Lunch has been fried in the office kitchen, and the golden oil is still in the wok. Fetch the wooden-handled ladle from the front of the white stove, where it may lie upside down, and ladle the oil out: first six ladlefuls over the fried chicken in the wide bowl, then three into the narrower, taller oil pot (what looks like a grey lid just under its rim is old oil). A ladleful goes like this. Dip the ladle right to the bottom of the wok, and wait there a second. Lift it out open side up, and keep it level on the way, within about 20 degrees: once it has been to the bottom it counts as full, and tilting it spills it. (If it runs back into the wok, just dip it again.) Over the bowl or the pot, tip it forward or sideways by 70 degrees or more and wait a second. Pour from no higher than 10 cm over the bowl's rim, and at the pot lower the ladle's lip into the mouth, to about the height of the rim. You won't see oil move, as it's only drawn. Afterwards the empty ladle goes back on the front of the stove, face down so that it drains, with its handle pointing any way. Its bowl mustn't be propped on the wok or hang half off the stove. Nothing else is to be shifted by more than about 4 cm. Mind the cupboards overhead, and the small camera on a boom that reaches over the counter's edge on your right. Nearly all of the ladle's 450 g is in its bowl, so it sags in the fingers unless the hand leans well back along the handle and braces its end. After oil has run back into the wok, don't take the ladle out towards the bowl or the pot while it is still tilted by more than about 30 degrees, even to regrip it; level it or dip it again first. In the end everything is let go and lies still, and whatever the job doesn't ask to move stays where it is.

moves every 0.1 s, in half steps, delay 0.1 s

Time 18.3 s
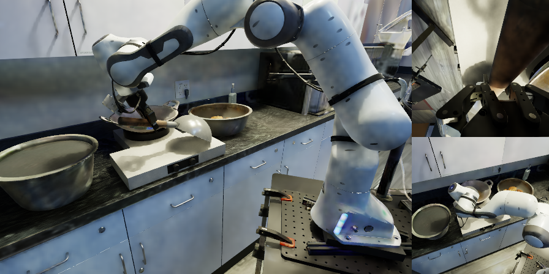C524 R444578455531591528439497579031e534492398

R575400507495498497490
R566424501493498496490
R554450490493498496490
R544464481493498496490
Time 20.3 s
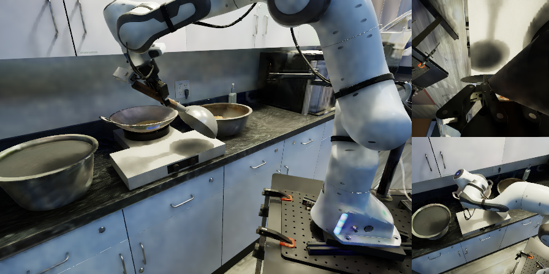C524 R457557456533591526439500579031e545481395

R491506504
R489502503
R488502505
R488502505
R488502505
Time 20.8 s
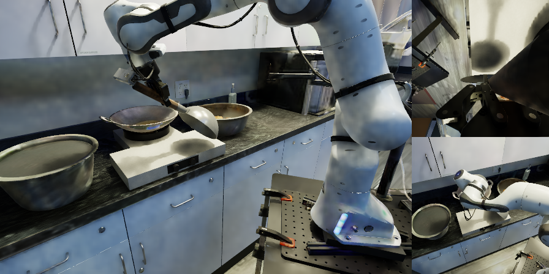C524 R457558456533591526438500579031e545481394

R491502504
R493502504
R495502503
R495500503
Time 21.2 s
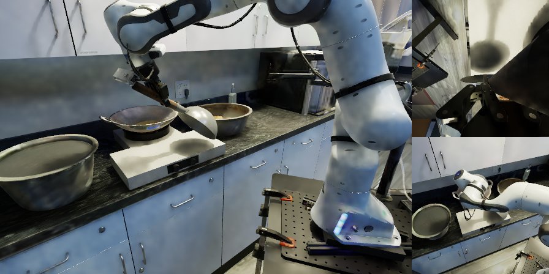C524 R457558456532591526438500579031e545481395

R495498503
R498498501
hold
hold
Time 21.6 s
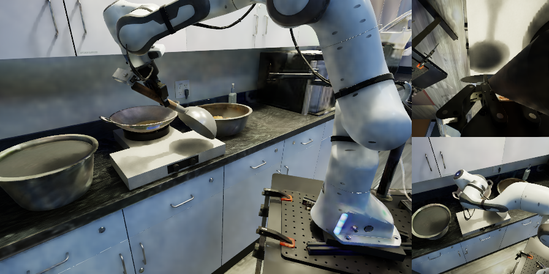C524 R456558456532591526438499579031e545481395

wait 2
R508482492499496498490
R515466483498490499490
R528432472496476499490
R540400459492464498490
R550380453491454496490
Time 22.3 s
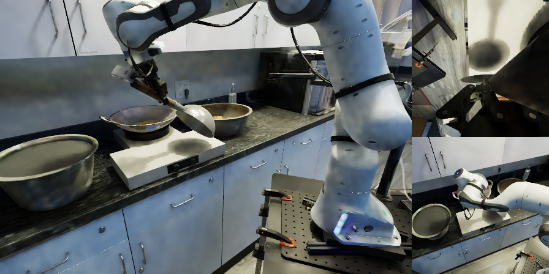C524 R455552455529592527433500574031e547479393

R554376452489448495490
R550388459488444491490
R541404470487442488490
R528424479488442484490
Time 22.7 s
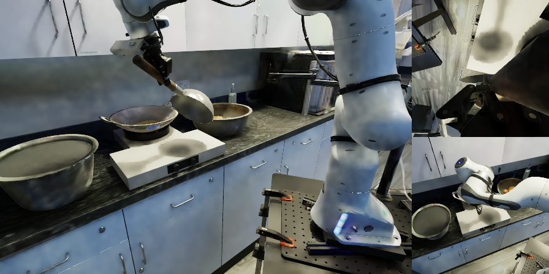C524 R460534450524593528416505554031e555474390

R516434488488442482490
R503442497489442480490
R493444502491442479490
R485448510494442478490
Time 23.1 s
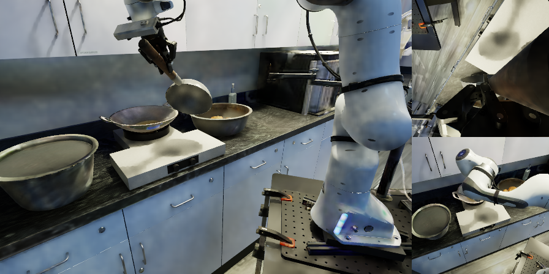C524 R462525448523593529405515528031e557473390

R477452517495444478490
R469460523498444477490
R464464526500444475490
R461470529503444474490
